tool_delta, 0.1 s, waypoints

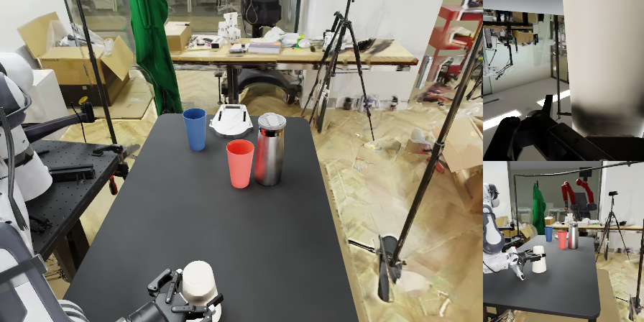R -64 604 390, 74 -1 67, -67 1 74, 87. Camera 717, 1 60 80, 100 -1 0

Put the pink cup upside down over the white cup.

R496502499500501502500
